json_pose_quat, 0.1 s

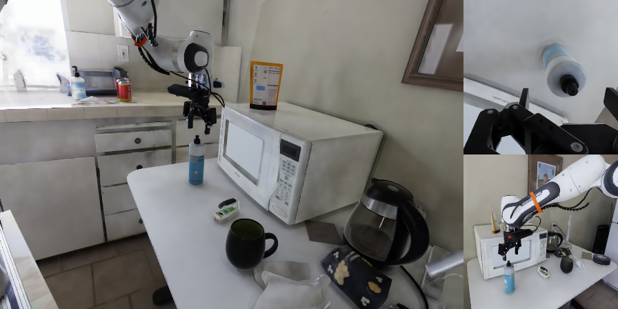R 686 186 233, 1 1 -100, -9 100 0, 88. Camera 69 -517 526, 71 60 -38, 67 -74 9
{"arm": {"position": [0.686, 0.186, 0.233], "rotation": [0.004, -0.044, 0.999, 0.003], "gripper": 0.088}}

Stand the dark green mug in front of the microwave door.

{"arm": {"position": [0.645, 0.117, 0.227], "rotation": [-0.005, -0.062, 0.998, 0.017], "gripper": 0.084}}
